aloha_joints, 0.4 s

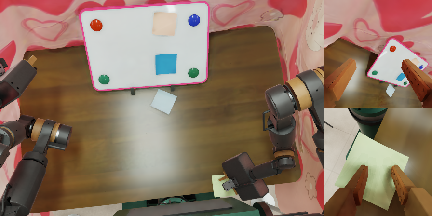R joints 14 109 80 127 -71 -47 -35, 104 -185 22, -19 47 -86, 92 39 0, 26. L joints -143 -99 111 -139 -6 143 -58, 480 346 372, 73 -19 -65, 21 -84 49, 53. Camera 199 24 1132, 17 -2 -98, -11 -99 0
[-2.502, -1.727, 1.941, -2.433, -0.113, 2.494, -1.005, 0.73, 0.236, 1.899, 1.401, 2.209, -1.246, -0.818, -0.614, 0.37]

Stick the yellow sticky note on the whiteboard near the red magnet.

[-2.502, -1.727, 1.941, -2.433, -0.113, 2.494, -1.005, 0.72, 0.226, 1.901, 1.398, 2.203, -1.240, -0.820, -0.618, 0.36]
